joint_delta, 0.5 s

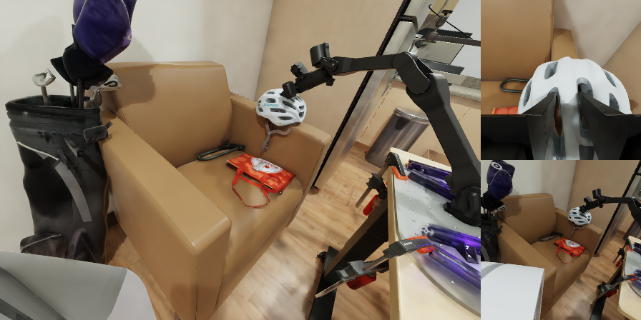R joints -20 141 125 -22 -9 -17, 635 -202 128, 78 -12 -61, -5 -99 13, 30. Camera 249 591 343, 47 -66 -58, -74 -65 14

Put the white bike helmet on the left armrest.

R498504487519496498501
